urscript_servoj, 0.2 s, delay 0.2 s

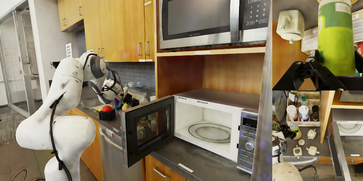R joints 40 39 -12 -85 -57 116 115, 721 209 134, 50 -67 -55, 81 59 1, 61. Camera -231 -559 504, 74 65 -19, 65 -76 -4
servoj([0.6918, 0.6870, -0.2022, -1.4879, -1.0005, 2.0208, 2.0121])
rq_move(76)

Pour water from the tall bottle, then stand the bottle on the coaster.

servoj([0.7000, 0.7240, -0.2097, -1.4479, -1.0072, 2.0150, 1.9937])
rq_move(191)
